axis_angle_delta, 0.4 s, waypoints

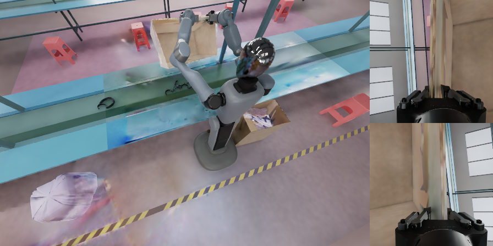R 812 -84 582, 93 5 -36, 37 -12 92, 23. L 825 149 596, 91 -11 -39, -38 8 -92, 18. Camera -431 550 1150, 44 -15 -89, -33 -95 0

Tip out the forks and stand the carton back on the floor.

right position: -0.1 0.1 -0.2; rotation: -0.47 0.88 0.12 0.3; gripper: 5.1
left position: 0.0 -0.1 0.0; rotation: 0.11 -0.92 -0.37 0.2; gripper: 0.0
